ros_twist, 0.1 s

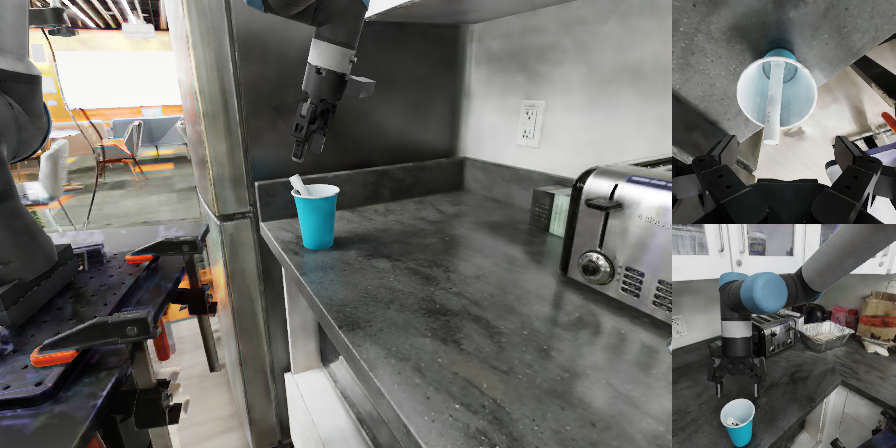R 404 278 194, -28 15 -95, -44 -90 -1, 85. Camera 366 -441 308, 11 93 -34, 99 -13 -4

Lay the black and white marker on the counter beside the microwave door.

twist: {linear: {x: -0.002, y: 0.004, z: 0.003}, angular: {x: 0.03, y: 0.01, z: 0.02}}
gripper: {position: 0.085}
